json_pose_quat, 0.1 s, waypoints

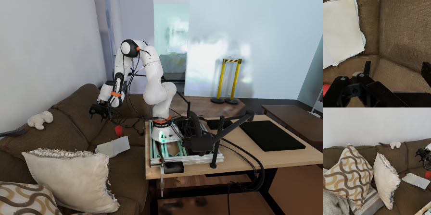R 513 -207 356, 45 -4 -89, 89 3 45, 78. Camera 77 950 992, -8 -90 -43, -100 9 0
{"arm": {"position": [0.513, -0.207, 0.356], "rotation": [0.181, 0.680, 0.695, 0.145], "gripper": 0.078}}

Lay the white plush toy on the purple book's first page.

{"arm": {"position": [0.587, -0.171, 0.431], "rotation": [0.211, 0.717, 0.641, 0.174], "gripper": 0.087}}
